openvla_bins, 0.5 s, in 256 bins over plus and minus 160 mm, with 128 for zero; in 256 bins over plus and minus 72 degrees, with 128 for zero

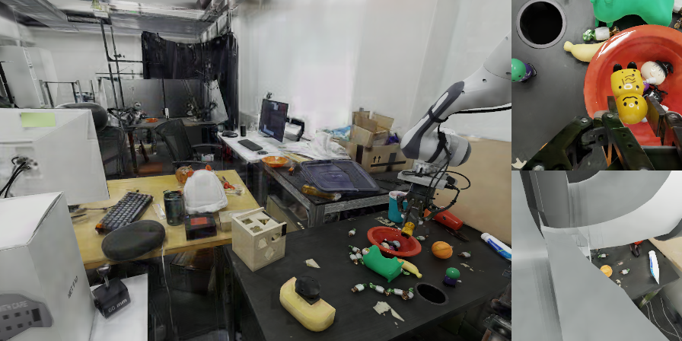R 550 193 881, -26 96 9, -64 -24 73, 30. Camera 603, 1 -94 -35

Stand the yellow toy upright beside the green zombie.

191 152 81 149 173 85 0
